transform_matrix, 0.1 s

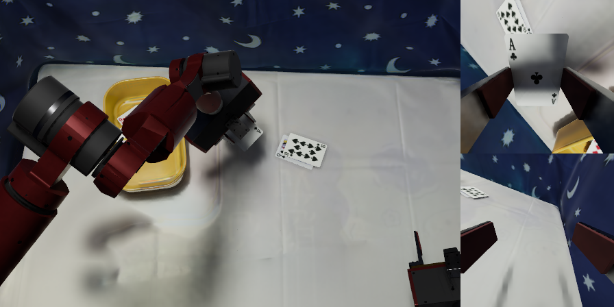R 319 -421 99, 94 1 -35, 12 -95 29, 92. L 534 -24 100, 12 -33 -93, -67 67 -33, 55. Camera 37 -20 1186, 38 1 -93, 3 -100 0
right matrix: 0.328 0.115 0.938 0.319 0.313 -0.950 0.007 -0.421 0.891 0.291 -0.347 0.099; gripper: 0.092
left matrix: -0.737 -0.665 0.120 0.534 -0.661 0.672 -0.334 -0.024 0.141 -0.326 -0.935 0.100; gripper: 0.055

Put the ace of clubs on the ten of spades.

right matrix: 0.327 0.115 0.938 0.319 0.315 -0.949 0.007 -0.421 0.891 0.293 -0.347 0.099
left matrix: -0.712 -0.691 0.124 0.531 -0.681 0.636 -0.362 -0.091 0.171 -0.343 -0.924 0.087; gripper: 0.052
